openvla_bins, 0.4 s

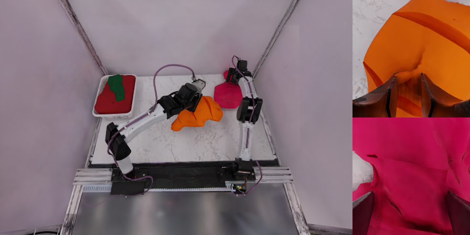R 429 -263 1175, 22 -23 95, 96 24 -16, 85. L 98 -74 854, 52 -27 81, 79 51 -34, 25. Camera 972, -3 -49 -87

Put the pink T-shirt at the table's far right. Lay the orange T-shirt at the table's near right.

125 121 97 135 129 126 254 179 149 133 134 145 152 0
